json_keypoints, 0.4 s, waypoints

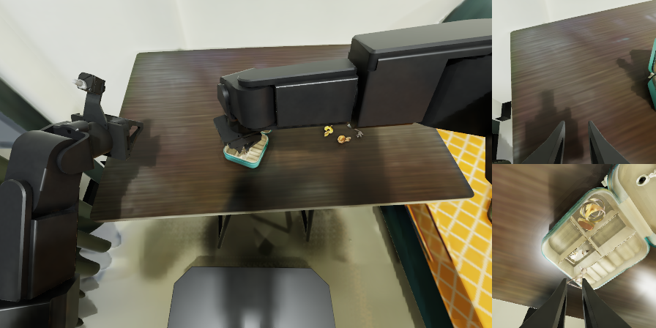R 510 37 62, 1 1 -100, 42 -91 0, 15. L 518 266 126, 79 -21 -57, -26 -97 0, 24. Base. Camera 218 26 486, 50 0 -86, 1 -100 0
{"right": {"points": [508.5, 35.5, 181.8, 502.3, 52.7, 61.9, 517.2, 20.6, 61.7]}, "left": {"points": [422.6, 291.8, 194.1, 512.2, 245.1, 125.8, 523.6, 287.5, 125.9]}, "base": [0.0, 0.0, 0.000]}

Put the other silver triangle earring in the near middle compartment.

{"right": {"points": [508.7, 41.8, 170.8, 505.0, 51.6, 50.8, 513.4, 32.8, 50.8]}, "left": {"points": [422.8, 291.8, 194.3, 512.3, 244.8, 125.9, 523.7, 287.5, 125.9]}}
